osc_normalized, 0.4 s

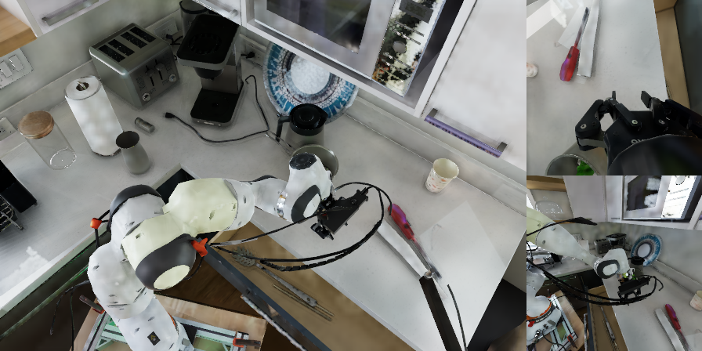R 409 -463 91, -3 -41 -91, -81 54 -22, 60. Camera -168 -367 1176, 55 14 -82, 24 -97 0

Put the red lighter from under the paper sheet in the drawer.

[0.306, -0.638, -0.037, -0.001, -0.110, -0.175, -0.38]
